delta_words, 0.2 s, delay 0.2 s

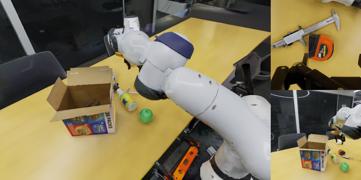R -3 623 864, 5 100 -3, -80 6 60, 90. Camera 780, 0 67 74, 100 0 0

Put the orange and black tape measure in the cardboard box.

R right 62 down 48 away 51 tipaway 2 cw 3 tipleft 3
